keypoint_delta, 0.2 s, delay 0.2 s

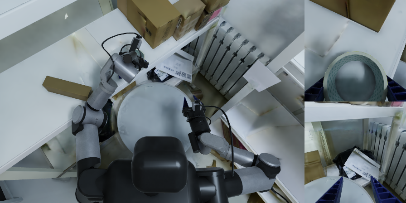R 197 1042 395, -18 24 95, 98 0 18, 50. L -92 906 570, 15 73 67, 93 12 -34, 87. Camera 1430, -1 94 34, 100 1 0

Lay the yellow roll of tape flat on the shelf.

R500500500505500501496500499 L499508501463494514538504486
